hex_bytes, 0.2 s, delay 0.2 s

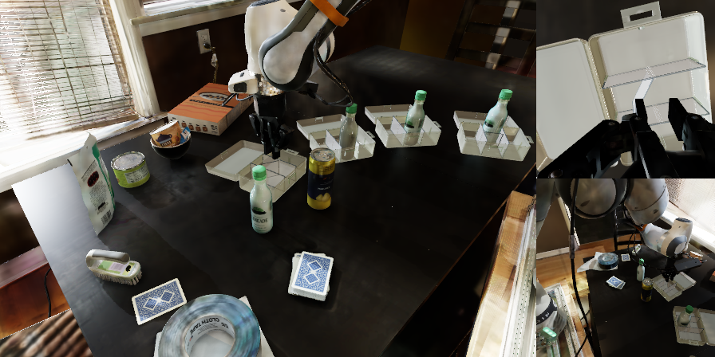R -6 457 721, 1 100 2, 67 1 -74, 27. Camera 546, -2 60 80, 100 3 0

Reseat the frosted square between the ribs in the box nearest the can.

7FA7E483D805800931C0B
